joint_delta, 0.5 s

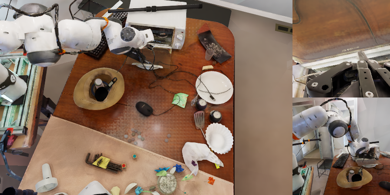R joints -10 66 33 -88 -10 171 -47, 734 284 68, 31 46 -83, -82 57 1, 0. Camera 660 -554 1078, 4 43 -90, 100 -8 0

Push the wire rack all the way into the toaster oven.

R530548510562504527502500
